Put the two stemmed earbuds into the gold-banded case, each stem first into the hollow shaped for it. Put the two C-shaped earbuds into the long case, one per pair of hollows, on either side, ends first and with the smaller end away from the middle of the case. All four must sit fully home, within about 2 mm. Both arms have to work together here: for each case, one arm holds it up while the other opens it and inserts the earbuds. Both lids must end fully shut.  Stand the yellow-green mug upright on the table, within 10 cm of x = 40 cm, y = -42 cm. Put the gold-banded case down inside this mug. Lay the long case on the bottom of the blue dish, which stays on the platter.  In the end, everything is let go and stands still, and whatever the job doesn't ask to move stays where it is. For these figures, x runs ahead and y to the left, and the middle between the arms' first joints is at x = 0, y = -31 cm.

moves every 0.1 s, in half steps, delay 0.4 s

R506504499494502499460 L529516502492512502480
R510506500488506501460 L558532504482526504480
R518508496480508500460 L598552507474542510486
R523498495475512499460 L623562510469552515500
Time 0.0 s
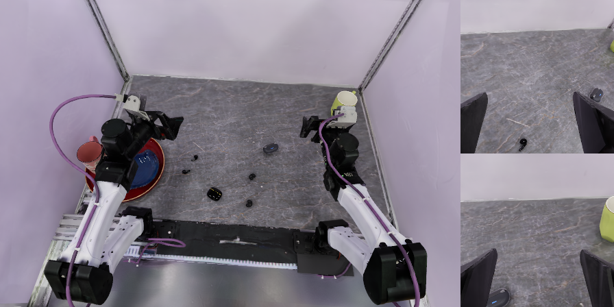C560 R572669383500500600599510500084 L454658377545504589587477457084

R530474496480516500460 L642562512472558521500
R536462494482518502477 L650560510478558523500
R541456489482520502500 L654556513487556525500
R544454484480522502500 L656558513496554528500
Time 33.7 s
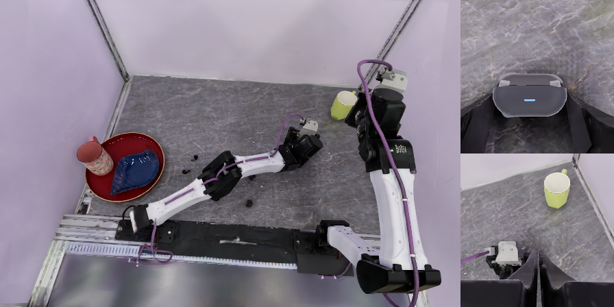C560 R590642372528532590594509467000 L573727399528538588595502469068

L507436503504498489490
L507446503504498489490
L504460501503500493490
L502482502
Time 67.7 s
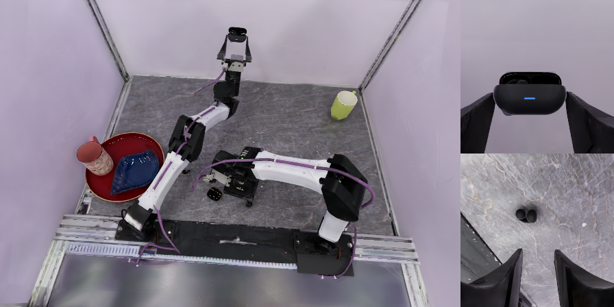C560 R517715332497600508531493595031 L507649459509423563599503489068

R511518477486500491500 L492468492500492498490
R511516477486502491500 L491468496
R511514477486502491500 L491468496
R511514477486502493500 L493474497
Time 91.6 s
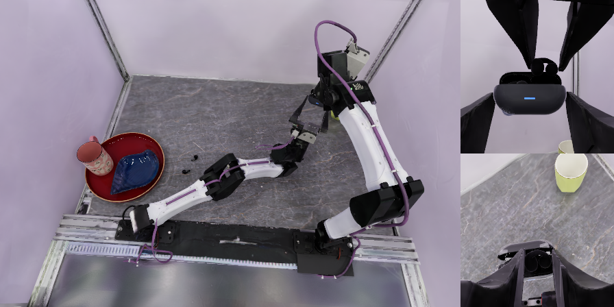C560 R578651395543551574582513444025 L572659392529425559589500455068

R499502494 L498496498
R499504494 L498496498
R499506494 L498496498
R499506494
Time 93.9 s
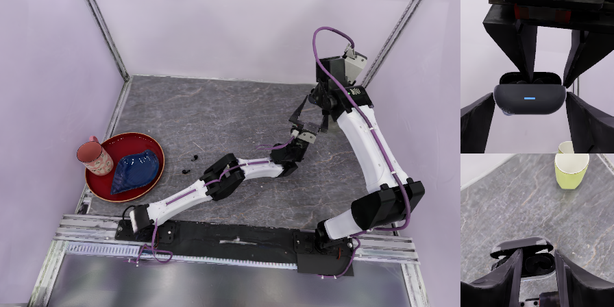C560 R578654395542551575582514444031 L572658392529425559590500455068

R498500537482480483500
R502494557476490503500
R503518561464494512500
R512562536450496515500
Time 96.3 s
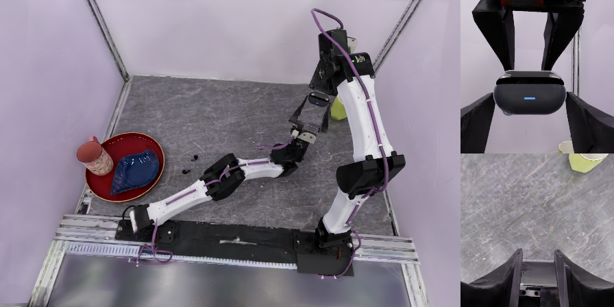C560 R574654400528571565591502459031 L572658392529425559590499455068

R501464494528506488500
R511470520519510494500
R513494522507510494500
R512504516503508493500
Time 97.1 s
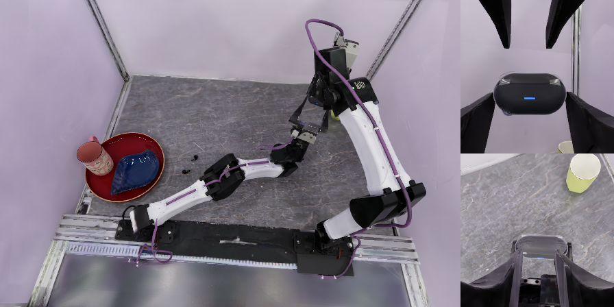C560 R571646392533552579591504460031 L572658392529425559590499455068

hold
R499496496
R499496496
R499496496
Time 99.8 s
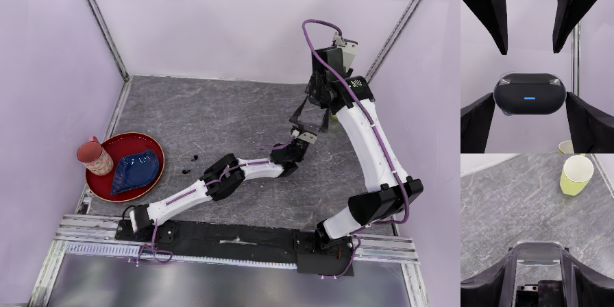C560 R572646394537551578590501457056 L572659392530425559590502456068

R463510455500496500500 L461508584501482567490
R458526458494492501500 L453508582498488564490
R450536460486488503500 L439520577487496562490
R444544459483486506500 L428530573478500558490
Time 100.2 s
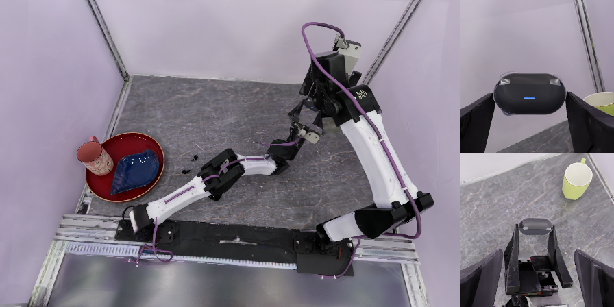C560 R568639386535544583591504459072 L574676403548440564588533465068

R436552461477484507500 L413530562468506550490
R430556462474484510500 L405520552462508539490
R424562461470482513500 L389512535453508529490
R418568463467482516500 L380506524445506520490
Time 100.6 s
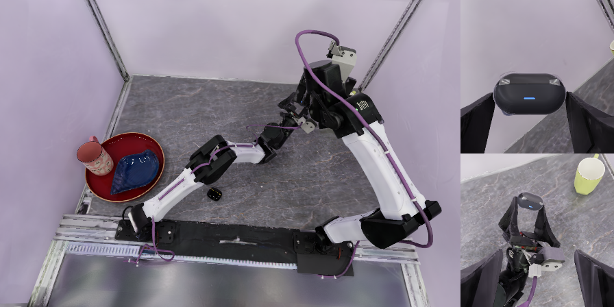C560 R561638379528544586594507466072 L566685416562464570572561467068

R410580464461484517500 L364506507439502511490
R406588463456484516500 L356506497436498506490
R401592460454486516500 L344510479433494501490
R400594456452490517500 L339512468430488497490
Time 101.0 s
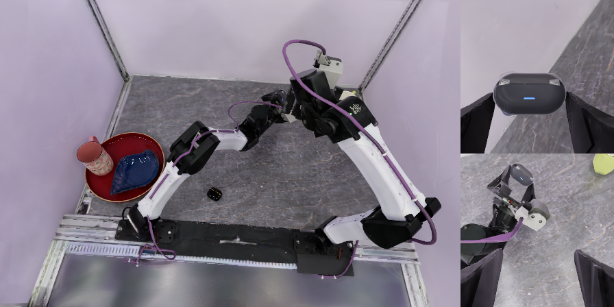C560 R552642373519551584596508473072 L553692424569492572555570455068

R402596454452494517500 L336510452429482493490
R402596454450498515500 L336508444430478489490
R403598452450500513500 L334504434431472484490
R403600450450504513500 L335504428433466484490
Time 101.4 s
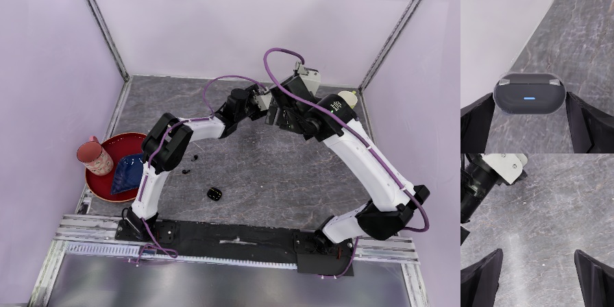C560 R538652367506567574597513481072 L527695426567524570550556434068

R404600447449508511500 L335506420437460483490
R406600445449510511500 L338506415439456483490
R408600446451514509500 L339510409443452484490
R412602446450516507500 L340510406447448483490
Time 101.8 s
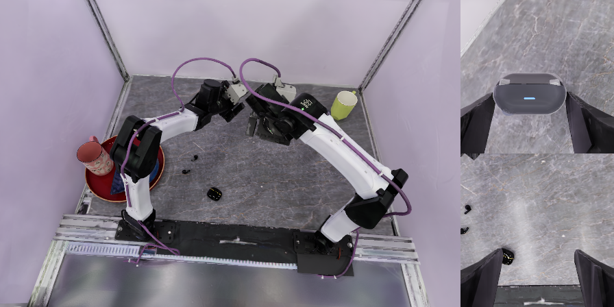C560 R524664361498581559597516481072 L501695419560545566559531425068

R416600445452518506500 L345514401452446486490
R421600446454520504500 L349514398454442488490
R425598447458520503500 L355514399459440491490
R425598449460522503500 L357514398464438494490
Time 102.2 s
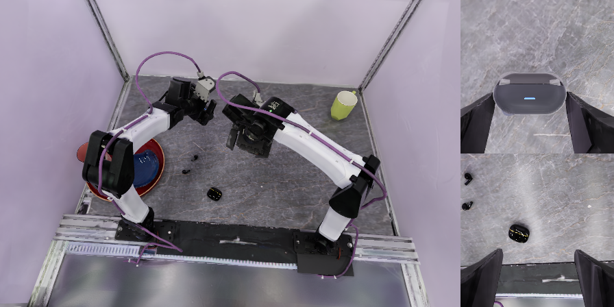C560 R510677355495591541595516475072 L475694409549559564576507435068

R426598453464520502500 L358516396469434499490
R429596456467520501500 L358518396472432504490
R437594463471518500500 L363516399477432509490
R446592467476518501500 L366516403480432511490
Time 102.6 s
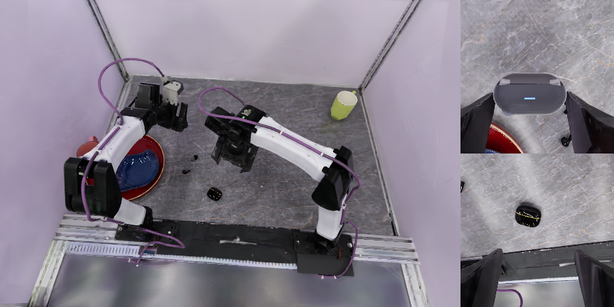C560 R499690348496597523593512465072 L450693395535569564591492459068

R457588473480514500500 L379516408482436512490
R466588477484510500500 L388516412485438514490
R486592474484506493500 L408516424487446513490
R503594475485504489500 L419516432488450513490
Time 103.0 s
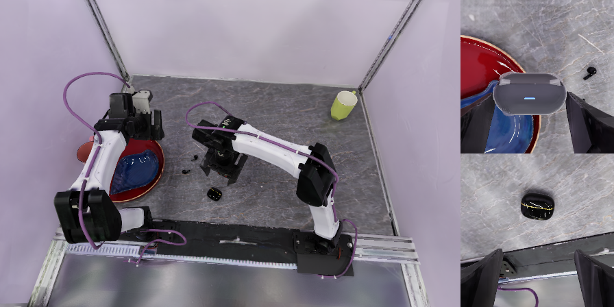C560 R489702342496599510590508456072 L430692381515575564599490489068

R513584475485504487500 L435514445492458510490
R517572476487504487500 L443514455494464510490
R516556478487502488500 L461512470495474507490
R514546481490502490500 L472512484497482505490
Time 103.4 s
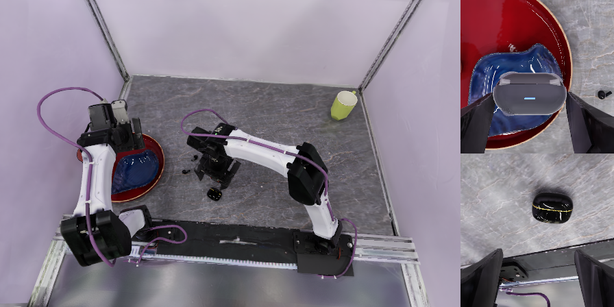C560 R484709341493600507588509453072 L416692370496578563599494514068

R514542481490502490500 L482514492497486505490
R514542481489502488500 L485514495497488503490
R516540480489500488500 L485514495497488503490
R516540480489500488500 L485512497497490503490
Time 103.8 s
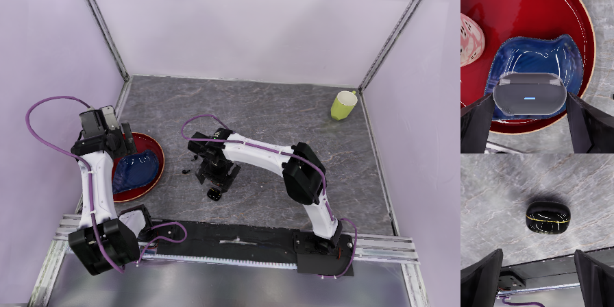C560 R485715340495600505587506451072 L408691363484579560596497529068

R516536480490500490500 L487512497498490502490
R511524483492500492500 L490506500498494502490
R504508491 L493502504
L493496508
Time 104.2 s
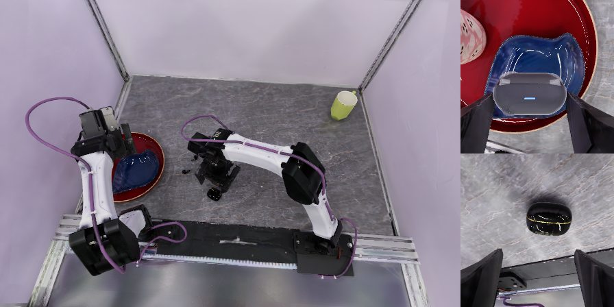C560 R485716340496600504587506451072 L408692363483579559595498531068

R500494500 L495496507
R498494502 L497494507
R498494502 L499494506
R500494502 L501496504
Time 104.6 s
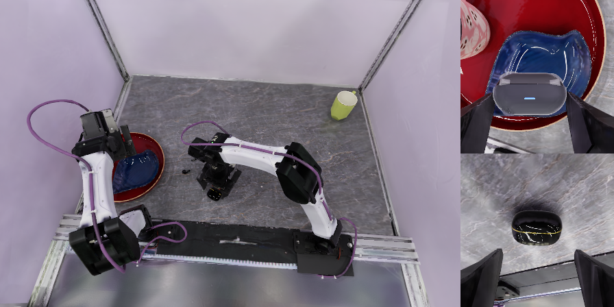C560 R486721338500600500587500451072 L407694362481580556594499534068

R500494502 L500496502
R498494502
R498494502
R498494502
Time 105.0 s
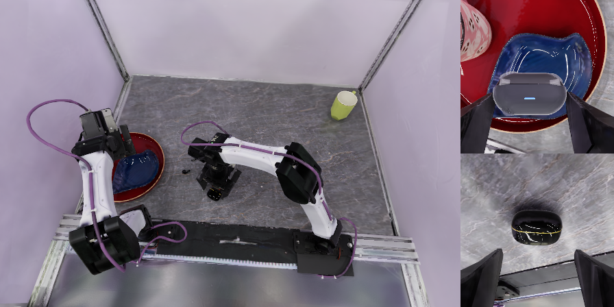C560 R486721338500600500587500451072 L406694362480580557594499534068

hold
hold
hold
L512524499505500503490
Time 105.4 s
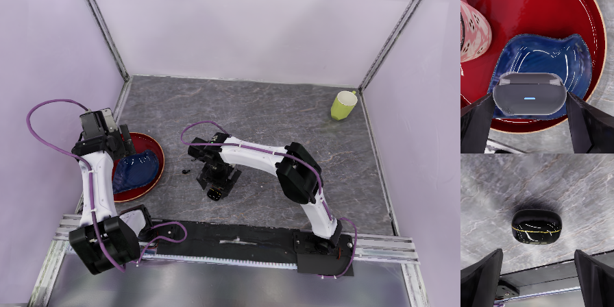C560 R486721338500600500587500451072 L406694362480580557594499534068

L524552499507500505490
L536578498511502506490
L533566499509500502490
L522564505511496502490
L513560512513494503490
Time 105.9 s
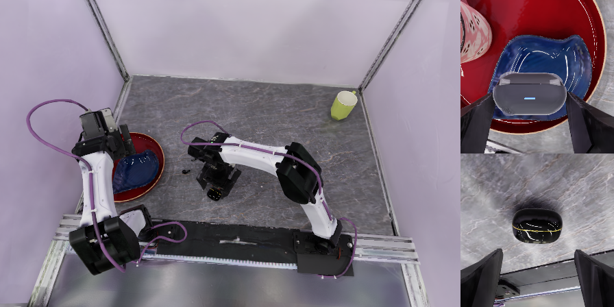C560 R486720338500600500587500451072 L406695362480579558594499534068

L514570509513494501490
L513558505511496502490
L506542511511496502490
L503534514511496502490
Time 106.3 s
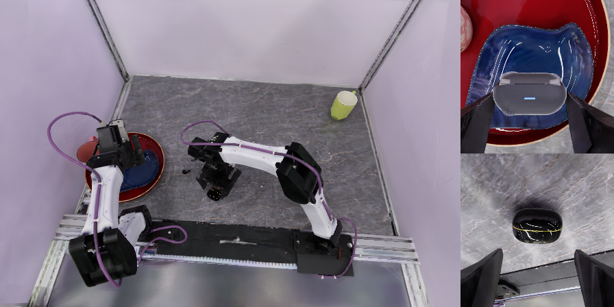C560 R486720338500600500587500451072 L411706361480577560595500532068

L502534510508496500490
L503530505
L505526503
L505524503
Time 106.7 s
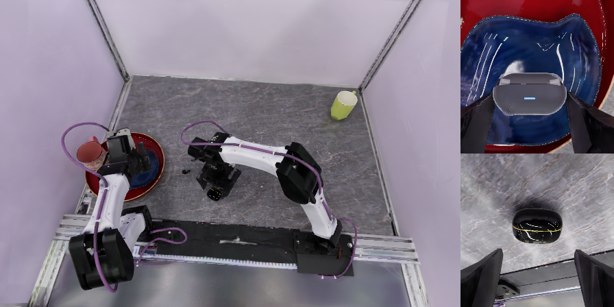C560 R486720338500600500587500451072 L413714361479576562595500532068

L504528499
L505526497
L505526497
L505526497
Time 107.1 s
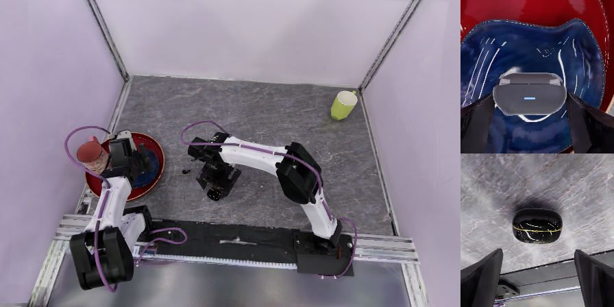C560 R486720338500600500587500451072 L413718362478573565594499533068

L505528495
L507524494
L505518495
L505512497
